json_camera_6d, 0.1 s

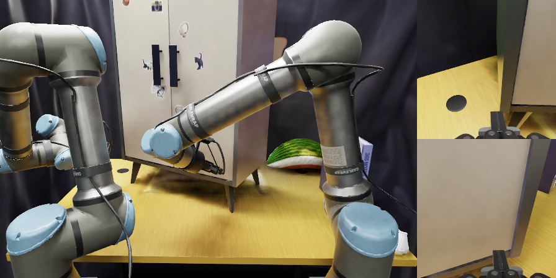R 37 112 1031, 65 32 69, 66 21 -72, 0. L -424 39 1250, 39 26 88, 89 13 -43, 1. Camera 582, 1 -96 -28
{"right": {"position": [0.037, 0.112, 1.031], "rotation": [0.378, -0.922, 0.077, 0.664, 0.213, -0.717], "gripper": 0.000}, "left": {"position": [-0.424, 0.039, 1.250], "rotation": [0.231, -0.956, 0.183, 0.891, 0.132, -0.435], "gripper": 0.001}}

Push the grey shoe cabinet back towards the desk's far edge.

{"right": {"position": [0.042, 0.113, 1.037], "rotation": [0.376, -0.924, 0.073, 0.668, 0.216, -0.712], "gripper": 0.000}, "left": {"position": [-0.424, 0.039, 1.250], "rotation": [0.231, -0.955, 0.185, 0.891, 0.131, -0.434], "gripper": 0.000}}
